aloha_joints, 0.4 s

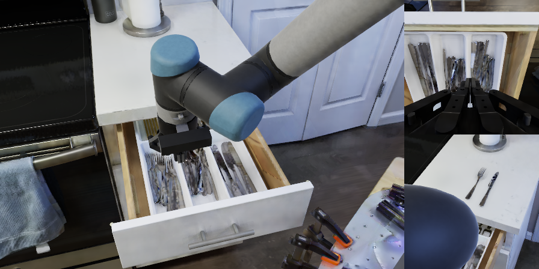R joints -189 -67 121 -152 -99 -146, 544 12 19, 13 -18 -98, 69 72 -4, 1. Camera 199 470 584, 40 -63 -66, -85 -53 0
[-3.296, -1.177, 2.104, -2.656, -1.727, -2.552, 0.01]

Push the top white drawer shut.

[-3.159, -1.302, 2.449, -2.927, -1.774, -2.419, 0.00]
